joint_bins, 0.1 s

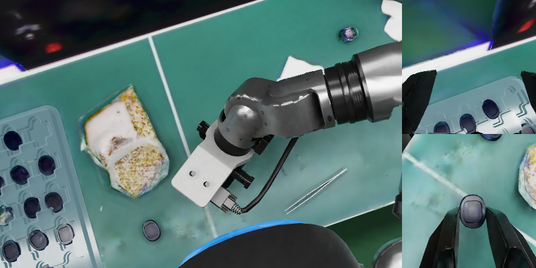R joints -95 -52 89 -25 46 26 45, 172 -2 49, -29 40 -87, 82 57 -2, 23. L joints -39 60 13 4 -19 66 -46, 359 279 108, 73 -30 -61, -36 -93 3, 82. Camera 114 28 661, 20 -7 -98, -32 -95 0

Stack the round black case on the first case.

127 133 127 130 129 130 127 45 128 128 128 128 128 128 128 255
